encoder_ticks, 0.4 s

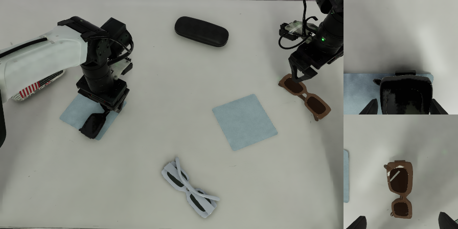R joints 9 129 115 -77 0 -28, 431 -335 101, -2 0 -100, 60 -80 -1, 79. L joints -32 136 110 -65 1 -4, 381 160 23, -2 1 -100, -48 -88 0, 60. Camera 2 -2 712, 45 0 -89, 0 -100 0
2147,3516,3360,1168,2046,1728,79,1683,3601,3297,1309,2055,2005,60

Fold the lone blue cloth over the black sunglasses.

2147,3516,3360,1168,2046,1728,80,1683,3582,3373,1216,2055,2006,60
